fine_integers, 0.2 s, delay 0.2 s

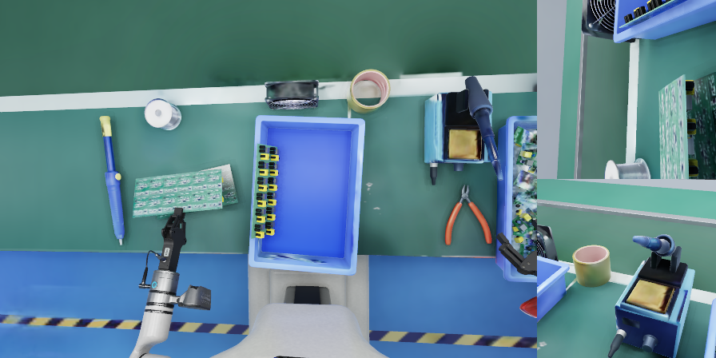R 227 -411 169, 73 32 -60, 38 -92 -2, 62. L 258 293 96, 89 -6 -45, -45 -3 -89, 9. Camera 355 -11 865, -2 12 -99, -2 -99 -12
22675,-41088,16945,-26008,-5077,-12959,6200,25824,29313,9552,-15608,15631,-10238,879

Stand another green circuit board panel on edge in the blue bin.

22675,-41088,16945,-26008,-5077,-12959,6200,26238,29518,9884,-15801,15610,-10312,0
